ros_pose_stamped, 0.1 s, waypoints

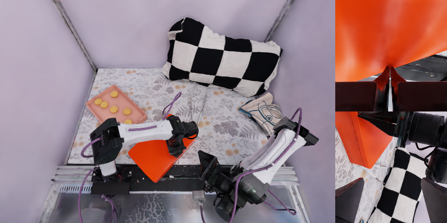R 39 -117 179, 59 71 -37, 25 28 93, 89. L 86 -15 83, 0 0 -100, 26 -97 0, 0. Camera -122 12 857, 51 2 -86, 1 -100 -2
right_pose: {position: {x: 0.0389, y: -0.1173, z: 0.1785}, orientation: {x: 0.285, y: 0.778, z: 0.527, w: 0.187}}
right_gripper: {position: 0.0889}
left_pose: {position: {x: 0.0861, y: -0.0149, z: 0.0826}, orientation: {x: 0.992, y: 0.130, z: -0.003, w: 0.001}}
left_gripper: {position: 0.0004}

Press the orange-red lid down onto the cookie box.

right_pose: {position: {x: 0.0390, y: -0.1174, z: 0.1788}, orientation: {x: 0.288, y: 0.780, z: 0.522, w: 0.189}}
right_gripper: {position: 0.0890}
left_pose: {position: {x: 0.1152, y: 0.0200, z: 0.1239}, orientation: {x: 0.985, y: 0.175, z: -0.002, w: -0.005}}
left_gripper: {position: 0.0143}
